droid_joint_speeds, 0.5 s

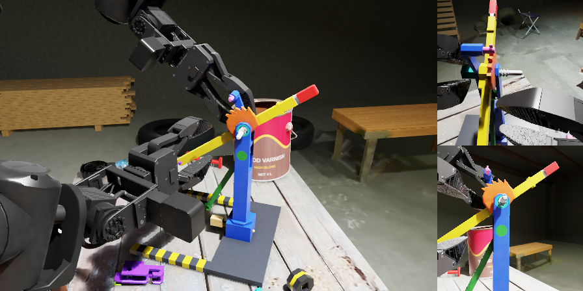R joints 117 -118 -80 -120 -155 -19 27, 500 -53 227, 70 71 1, 0 1 -100, 59. L joints 56 154 52 -112 46 34 1, 579 -23 260, 64 -43 -64, -56 30 -77, 21. Camera 424 -588 467, 16 90 -41, 99 -17 0

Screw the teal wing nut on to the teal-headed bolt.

[0.00, 0.03, 0.01, -0.02, 0.01, 0.01, 0.01, 0.35, 0.00, 0.00, 0.00, 0.00, 0.00, 0.00, 0.00, 1.00]
